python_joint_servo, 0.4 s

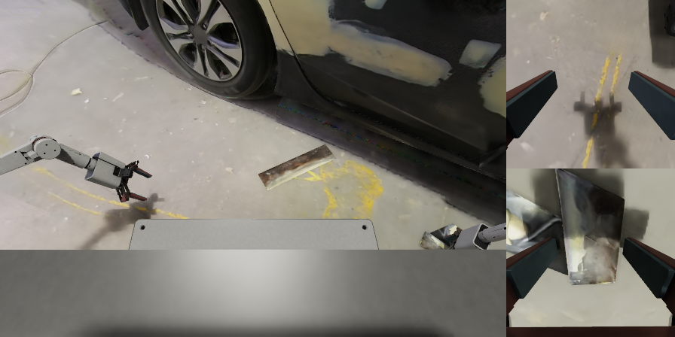R joints 103 -25 -135 -65 77 54 124, 284 -710 15, 0 0 -100, -75 66 0, 75. L joints -97 -35 132 -108 -72 58 61, 454 367 192, 1 -50 -87, -100 0 -1, 78. Torso joints 13. Base. Camera 115 1 958, 48 0 -88, 0 -100 0
right.servo_j([1.802, -0.440, -2.351, -1.135, 1.343, 0.939, 2.161])
right.gripper.move(0.075)
left.servo_j([-1.698, -0.617, 2.304, -1.886, -1.251, 1.014, 1.068])
left.gripper.move(0.078)
torso.move(0.013)
base.move(0.000, 0.000, 0.000)

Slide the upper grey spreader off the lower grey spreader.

right.servo_j([1.802, -0.453, -2.355, -1.118, 1.342, 0.932, 2.151])
right.gripper.move(0.076)
